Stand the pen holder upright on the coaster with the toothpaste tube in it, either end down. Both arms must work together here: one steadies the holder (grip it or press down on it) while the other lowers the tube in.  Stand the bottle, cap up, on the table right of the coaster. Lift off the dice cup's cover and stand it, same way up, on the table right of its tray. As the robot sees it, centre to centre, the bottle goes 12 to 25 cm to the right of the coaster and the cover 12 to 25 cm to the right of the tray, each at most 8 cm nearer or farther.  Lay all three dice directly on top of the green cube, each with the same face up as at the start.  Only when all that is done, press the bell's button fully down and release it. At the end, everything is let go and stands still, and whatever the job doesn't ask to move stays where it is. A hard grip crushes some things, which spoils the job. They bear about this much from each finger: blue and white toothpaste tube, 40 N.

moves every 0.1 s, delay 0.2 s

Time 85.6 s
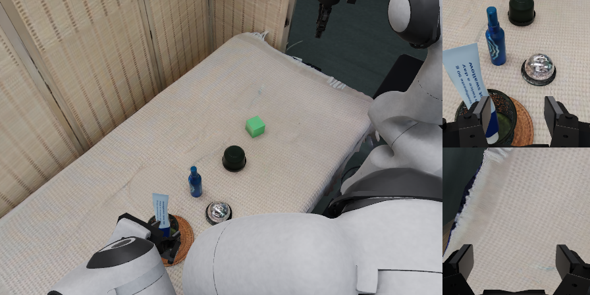C556 R585684496499600499476499403072e601585383 L469699324533573560588499452056e544584265

L553511553485510510520
L552512553485510511512
L548514554485511511500
L545515557486511512500
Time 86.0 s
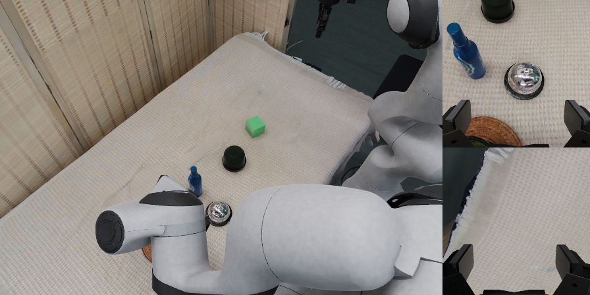C556 R585684497499600500476500403072e601585383 L485702340532584543581499442085e552586264

L539518561486511511500
L534521565487511511500
L528524571487511510500
L523528575487512509500
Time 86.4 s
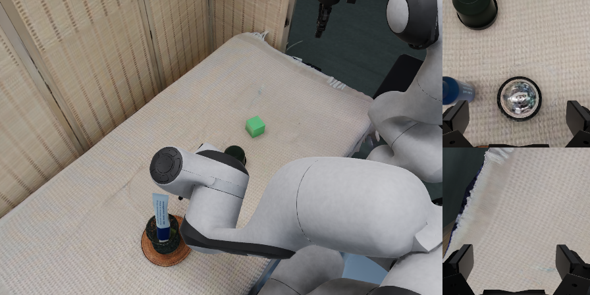C556 R585684497499600500476500403072e600585383 L498706355522593528574502432085e553586266

L520531578486512508500
L518533581487512508500
L516535584488511507500
L515535585490510507500
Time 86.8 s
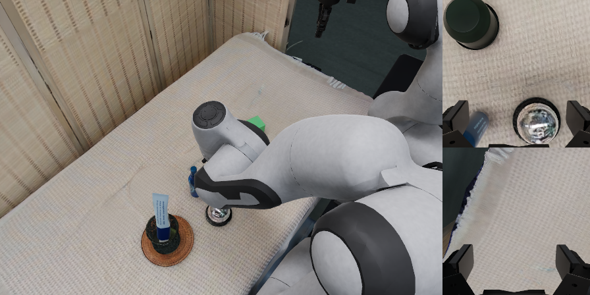C556 R585684497499600500476500403072e600585383 L505713373510599512564503423085e542584280

L512532576492507504500
L510529566494505502500
L506524549495503500500
L504519534495501500500
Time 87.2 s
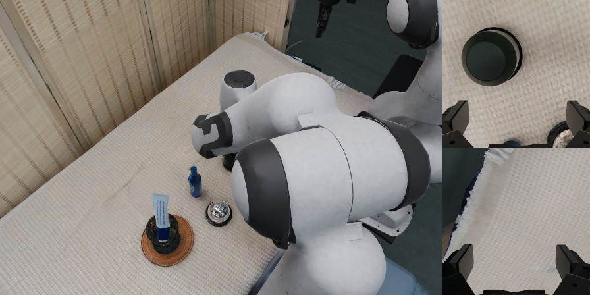C556 R586684496499600500476500403072e601585383 L510720392499600503555503416085e525585297

L500512518496500500500
L496506507496500500500
L494504502496500501500
L493503500497500501500
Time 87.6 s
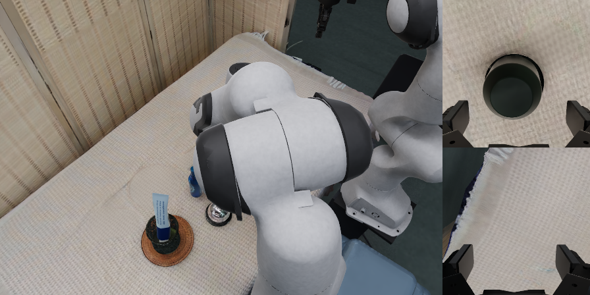C556 R586684496499600500476500403072e601585383 L513723400500600503554502416085e517589305

L494502501497500501500
L494502501497500501500
L494502501497500501500
L494502501497500501500
L495502502
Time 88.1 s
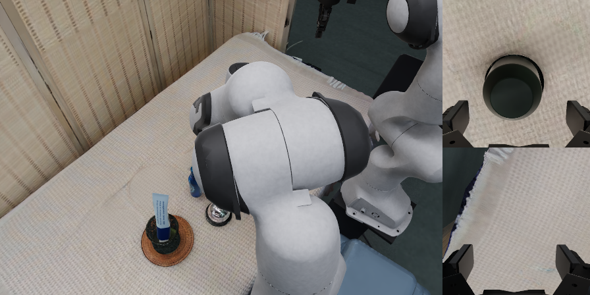C556 R585684496499600500476500403072e600585383 L512723399500600502553501416085e516589305

L497503503
L500503503
L501503502
L501502501
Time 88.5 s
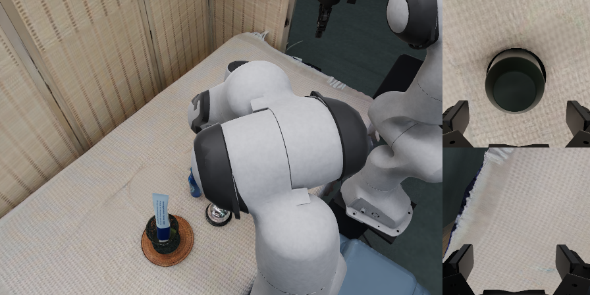C556 R586684496499600500476500403072e601585383 L511723399499600500553500415085e516590306

hold
hold
hold
hold
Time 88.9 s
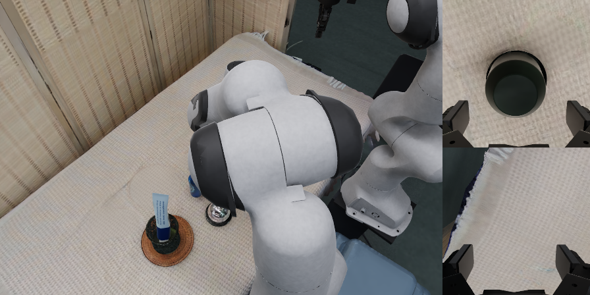C556 R585684496499600500476500403072e601585383 L511724400500600499554500416085e515590307

L500508500
L500517500
L500528501
L502537504
L503540506
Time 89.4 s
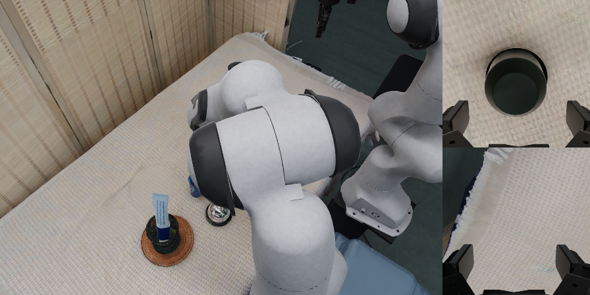C556 R585684496499600500476499403072e601585383 L510727399498600498553500415085e514591309

L503540508502499498500
L503531508502499498500
L503523508503500498500
L502510507503500498500
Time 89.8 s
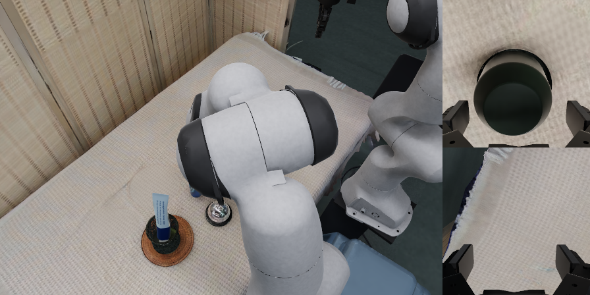C556 R585684496499600500476499403072e601585383 L510738399498600497554498416085e510595314

L502501505503500499500
L502497505503500499500
L502496505503500500500
L502496504503500500500
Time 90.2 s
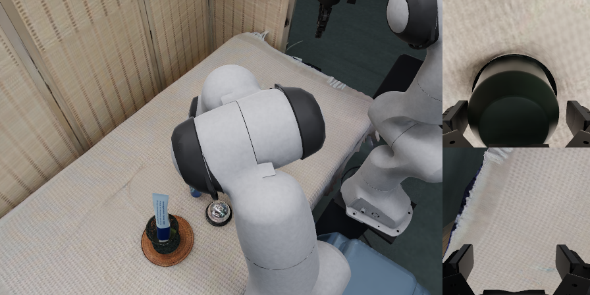C556 R585684496499600500476499403072e601585383 L511741399499600497554498416085e508597317

L502497503
L502497503
L501497503
L501497502
L501498500
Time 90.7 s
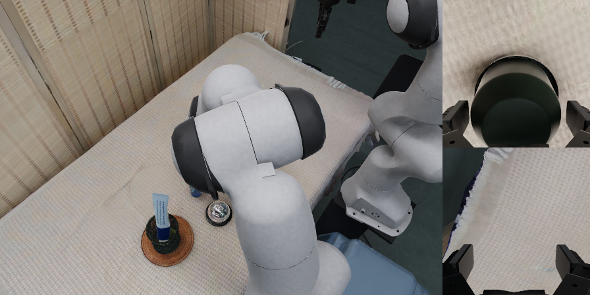C556 R585684496499600500476499403072e601585383 L511740400499600498554499416085e508597317

L501498499
L500499497
L500499497
L500499497
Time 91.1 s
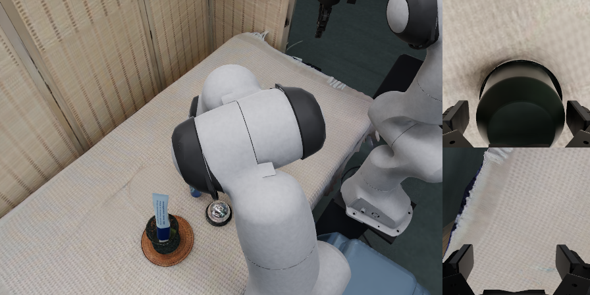C556 R585684496499600500476499403072e601585383 L511740401499600499554500416085e508597317

L500499497
hold
hold
hold
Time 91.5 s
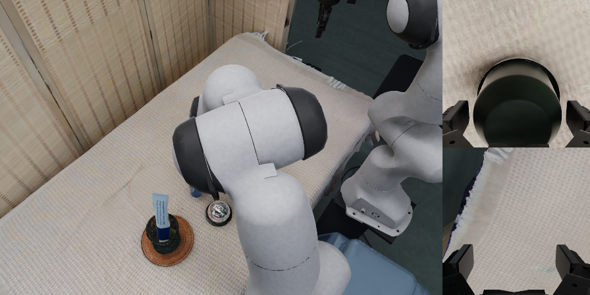C556 R585684496499600500476499403072e601585383 L511740400499600500554500416085e508597317

hold
hold
L500500501500500499460
L500500501500500499460
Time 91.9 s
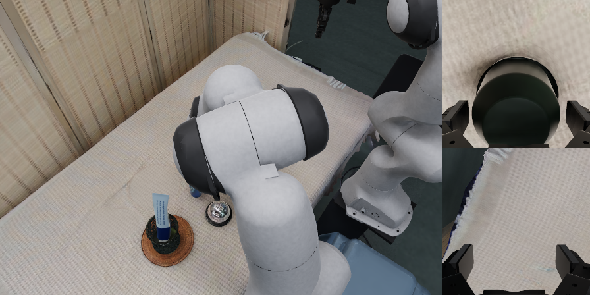C556 R585684496499600500476499403072e601585383 L511740400499600500554500416085e508597316

L500500501500500499460
L500500501500500499460
L501501500500500499460
L501501500500500499460
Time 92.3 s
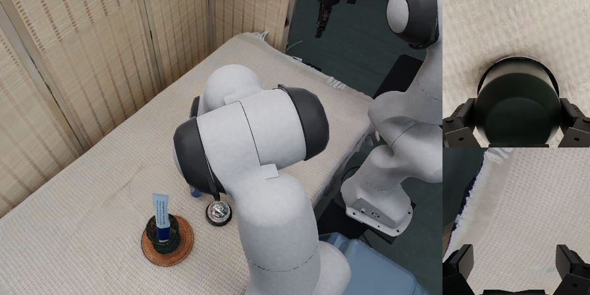C556 R585684496499600500476499403072e601585383 L511739400499600500554501416068e508597316

L501501500500500499460
hold
hold
hold
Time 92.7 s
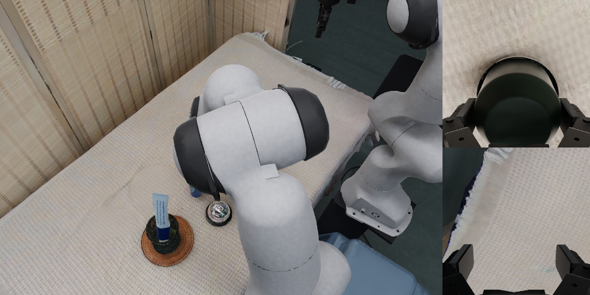C556 R585684496499600500476499403072e601585383 L511739400499600500554500416068e508597316

hold
hold
hold
L500496501
L500490501
